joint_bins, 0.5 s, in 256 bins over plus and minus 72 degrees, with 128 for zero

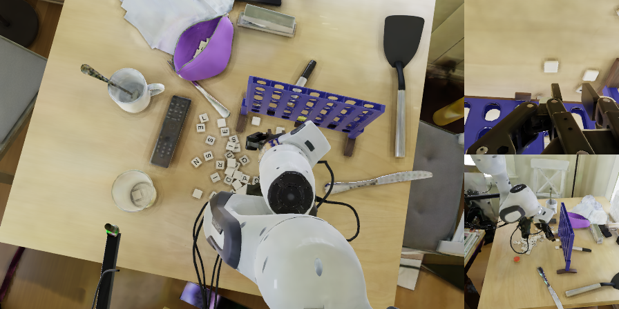R joints 28 28 -3 -141 9 197 0, 528 222 75, 44 14 -88, -30 95 1, 28. Camera 297 236 1051, 16 6 -99, 39 -92 1

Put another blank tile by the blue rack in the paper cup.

127 132 128 131 127 129 128 81
